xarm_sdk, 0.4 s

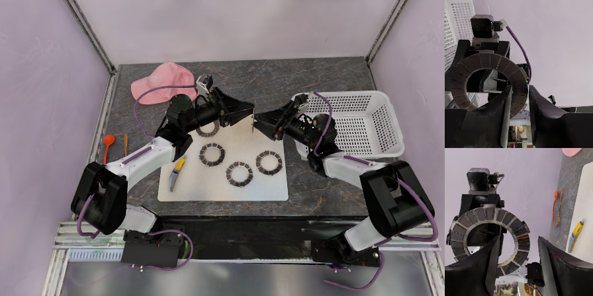R 326 -9 234, 50 86 4, 11 -2 -99, 47. L 318 21 306, 50 -86 4, -6 1 100, 19. Camera -133 5 945, 44 10 -89, 11 -99 -6
right.set_servo_cartesian([326.5, -8.7, 234.5, -87.7, -6.0, -30.4])
right.set_gripper_position(482)
left.set_servo_cartesian([318.0, 21.0, 305.7, 87.7, -2.8, 30.5])
left.set_gripper_position(198)

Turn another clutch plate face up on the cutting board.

right.set_servo_cartesian([326.5, -8.7, 235.5, -87.8, -5.8, -30.2])
right.set_gripper_position(0)
left.set_servo_cartesian([318.1, 21.1, 307.0, 87.4, -2.8, 30.6])
left.set_gripper_position(0)
